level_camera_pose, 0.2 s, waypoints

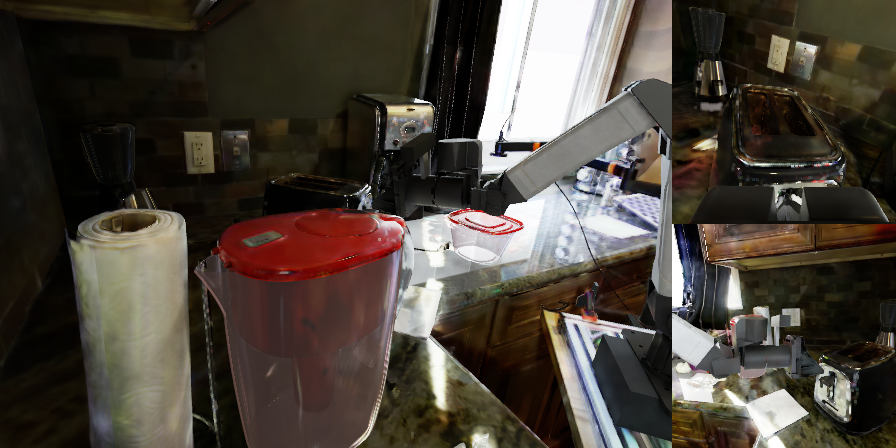R 97 244 739, -78 13 61, 58 -19 79, 0. Camera 401, 1 37 93, 100 -4 0
R524561435422513561558481579000

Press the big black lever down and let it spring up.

R525561436423512562560481578000
